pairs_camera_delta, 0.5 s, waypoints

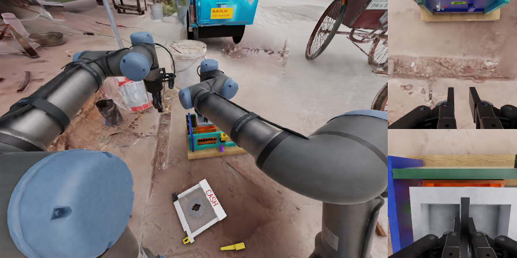R 69 -59 789, 2 66 75, 99 -10 7, 10. L -172 -103 691, 2 67 74, 11 73 -67, 20. Camera 750, -3 -66 -75

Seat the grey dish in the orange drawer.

R: position x=+0 y=+10 z=+14 rotation rx=-0.5 ry=+0.4 rz=-0.3 grip=-10 | L: position x=+0 y=+0 z=+0 grip=-1
